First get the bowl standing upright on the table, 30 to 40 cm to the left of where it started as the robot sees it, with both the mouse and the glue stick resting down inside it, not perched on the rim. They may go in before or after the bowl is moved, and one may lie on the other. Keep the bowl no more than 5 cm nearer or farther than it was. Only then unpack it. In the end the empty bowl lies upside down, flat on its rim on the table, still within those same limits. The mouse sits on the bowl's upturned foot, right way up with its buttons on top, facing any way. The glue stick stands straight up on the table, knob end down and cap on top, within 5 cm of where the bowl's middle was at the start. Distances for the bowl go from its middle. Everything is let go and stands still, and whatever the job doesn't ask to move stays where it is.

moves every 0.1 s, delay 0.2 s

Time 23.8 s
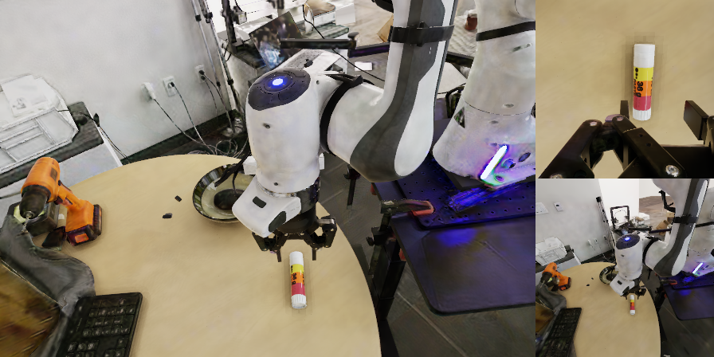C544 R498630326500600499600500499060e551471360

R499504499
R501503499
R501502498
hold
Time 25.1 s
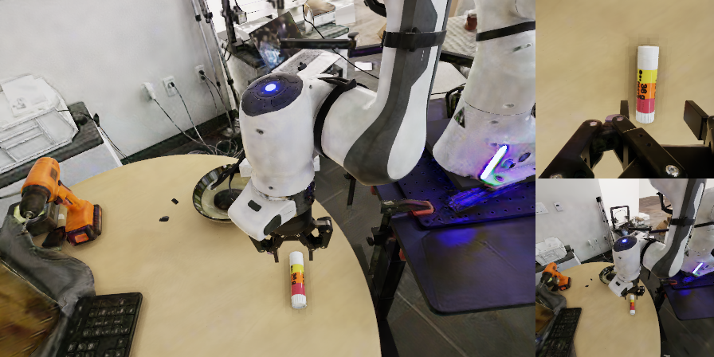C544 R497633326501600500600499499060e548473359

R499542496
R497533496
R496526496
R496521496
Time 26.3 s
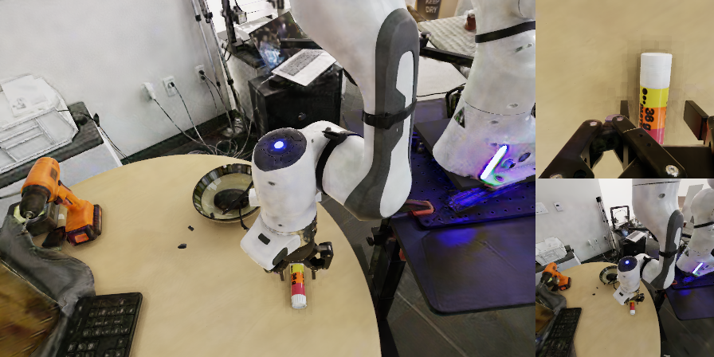C544 R498652326501600501600499499060e537486352

R499505497
R499503497
R498502497
R499502497
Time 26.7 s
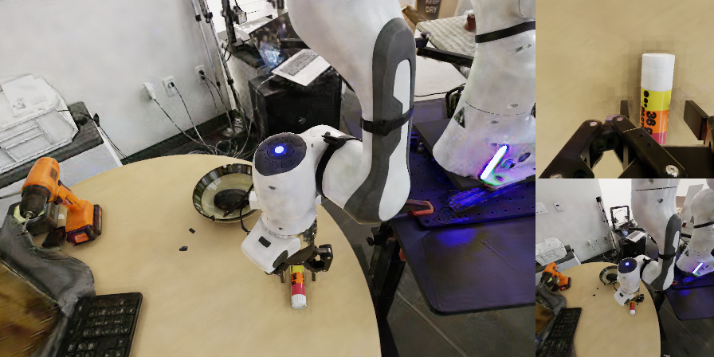C544 R498653326501600501600499499060e536487351

R499502498
hold
hold
hold
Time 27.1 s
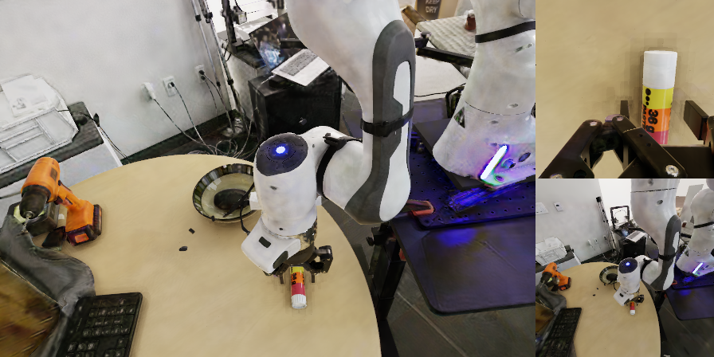C544 R498653326500600500600500499060e536488351

hold
hold
R500499500500499500460
R500499500500499500460
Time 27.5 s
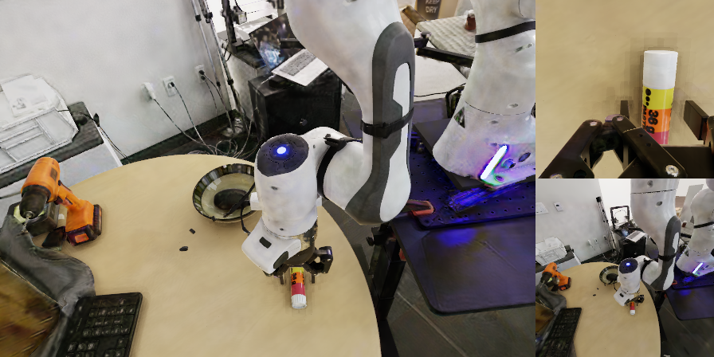C544 R498654325500600500600500499058e535488351

R500499500500500500460
R500499501500500500460
R500499501500500500464
R500499501500500500471
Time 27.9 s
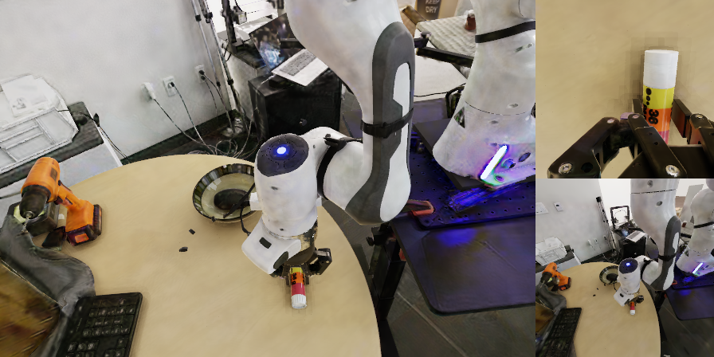C544 R498654325500600500600500499029e535488351

R501499500500500500471
R501499500500500500471
R501499500
R501499500
R501499500
R501499500
R501499500
R501499500
R501499500
R501499500
R501484500
R501468500
R498444507
R497424515501500498490
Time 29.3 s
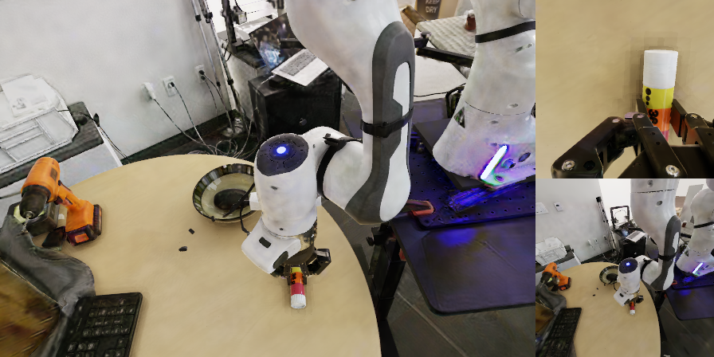C544 R497652325499600499600501499029e537485353

R489424539501500495490
R482431561501499494490
R476452580501499492490
R474470586500498491490
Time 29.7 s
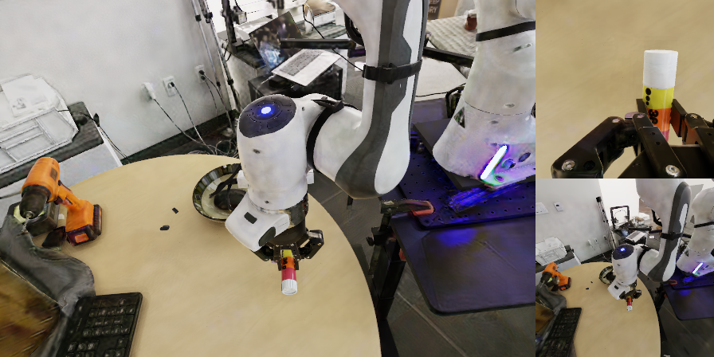C544 R492633331501600500600499498029e545475362

R473487584499498491490
R469497578498498491490
R466505573498498491490
R463512570498498490490
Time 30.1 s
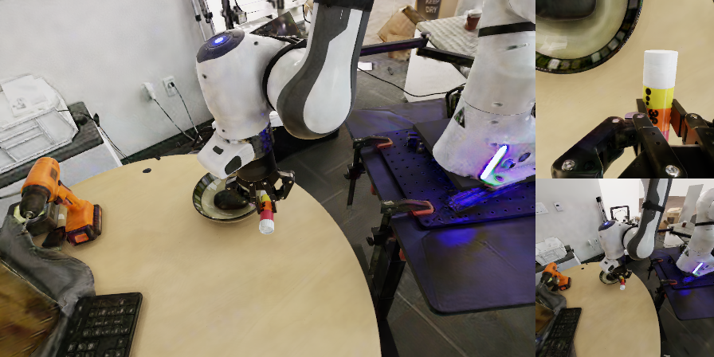C544 R483626359506600502600494498029e548471375

R465516560498498491490
R468517550497498492490
R478515529497498494490
R486511512497498495490
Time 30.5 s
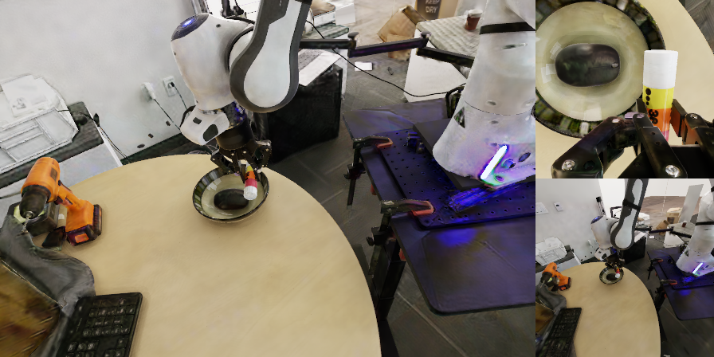C544 R474627380513599502599487499029e544474383

R493507501497498496490
R496503496498499497490
R498501496498499497490
R498500496498499497490
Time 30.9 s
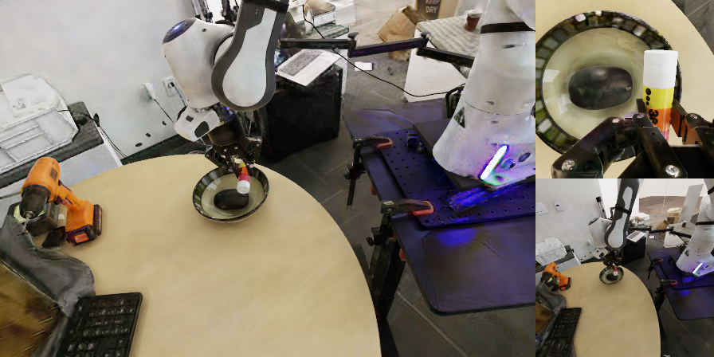C544 R471630384514599502599486499029e540478385

R498501496498499498490
R498502497
R499502499
hold
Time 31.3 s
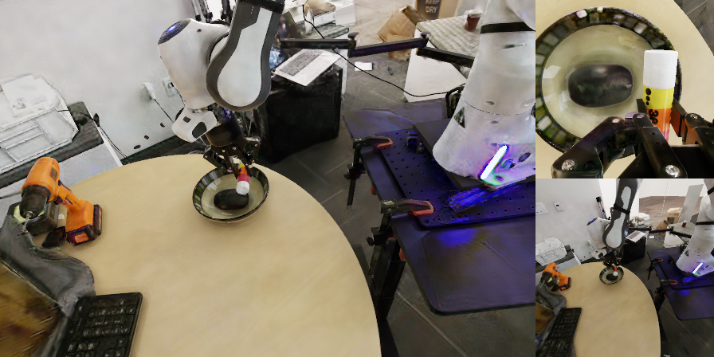C544 R470630383516599501599484500029e540479385

hold
hold
hold
hold
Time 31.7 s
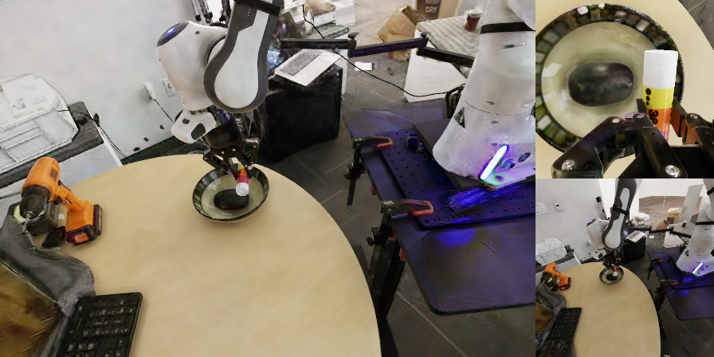C544 R470630383517599500599483500029e539479386

hold
hold
hold
R503511499500502499490
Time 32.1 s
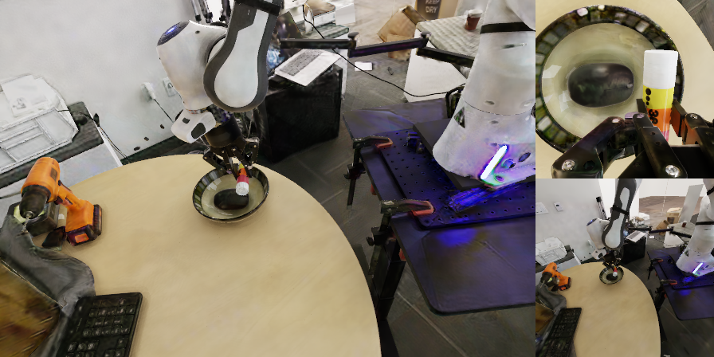C544 R470631383517599500599483500029e538480386

R504521499500503498490
R505528499500504498490
R502530499500504499490
R498528501501503500490
R495524502501503502490
R493520503502503502490
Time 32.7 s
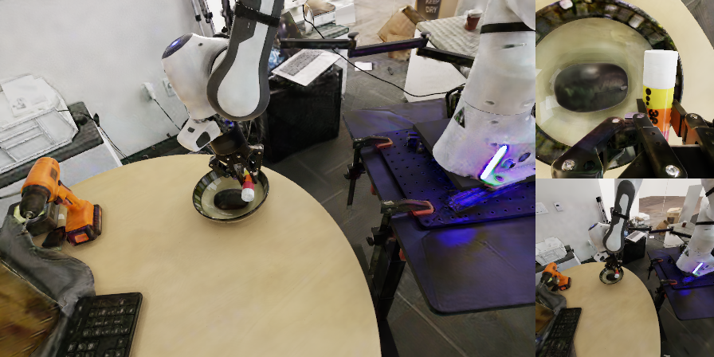C544 R473637382520598498598480499029e536483387

R493517503502502503490
R494515503502502503490
R494515503502502503490
R495515503502502502490
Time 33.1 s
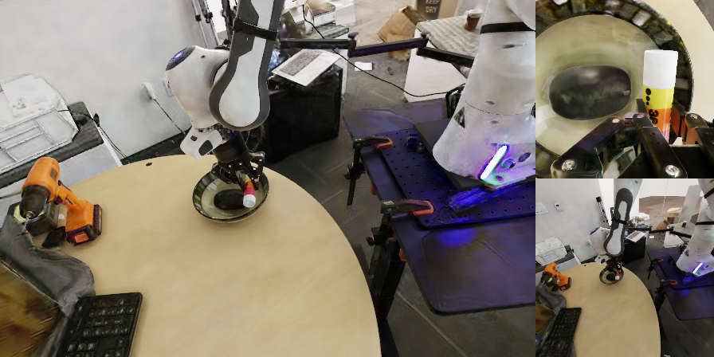C544 R473641382520598498598480499029e533486387

R494514503503502502490
R494511503503502502490
R494508504503501503490
R494506504503501503490
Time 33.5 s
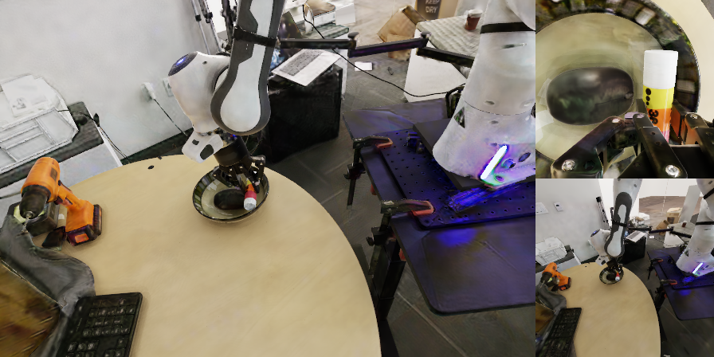C544 R473644382521598497598479498029e532487388

R495505504503501503490
R496505503503501502490
R497505503503500502490
R498503501
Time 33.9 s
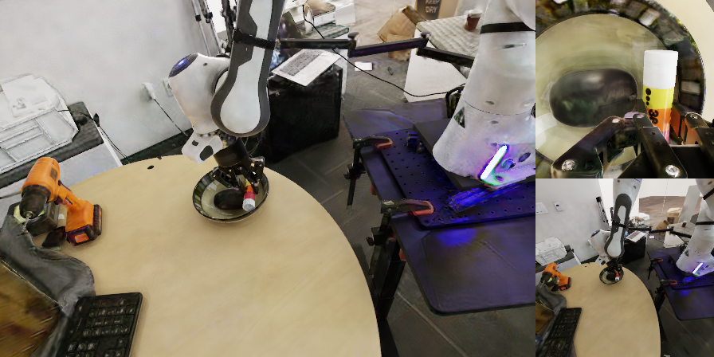C544 R472644383519598498598481497029e532488388

R499502500
hold
hold
hold
